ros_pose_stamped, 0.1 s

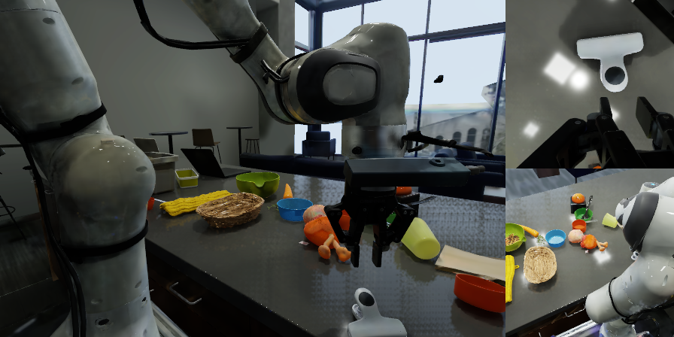R 286 -295 103, 0 0 -100, -62 79 0, 31. Camera -131 -426 335, 73 65 -19, 66 -75 -3
pose: {position: {x: 0.2856, y: -0.2954, z: 0.1030}, orientation: {x: -0.326, y: 0.945, z: 0.000, w: 0.002}}
gripper: {position: 0.0315}

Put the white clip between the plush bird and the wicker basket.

pose: {position: {x: 0.2764, y: -0.3009, z: 0.0849}, orientation: {x: -0.367, y: 0.930, z: -0.003, w: 0.003}}
gripper: {position: 0.0538}
